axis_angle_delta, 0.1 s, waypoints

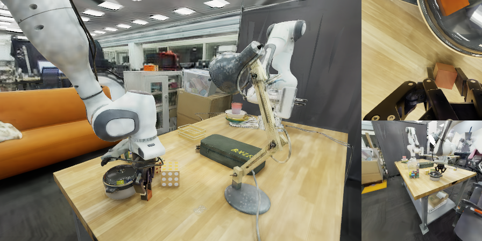R 534 -128 22, 0 0 -100, 95 31 0, 33. Camera 143 -477 440, 84 46 -29, 49 -87 1

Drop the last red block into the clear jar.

position: 0.1 -0.1 -0.3; rotation: 0.04 0.18 -0.98 0.6; gripper: 0.0
